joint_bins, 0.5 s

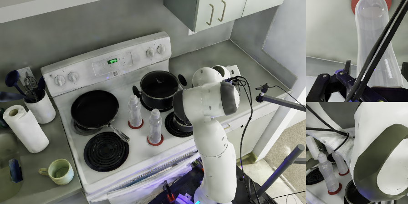R joints 41 21 -89 -145 8 186 24, 379 -485 132, 22 -67 -71, 95 31 1, 88. Camera -173 477 1147, 51 -39 -76, -61 -79 0

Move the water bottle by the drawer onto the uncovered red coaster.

219 140 46 111 141 107 119 254
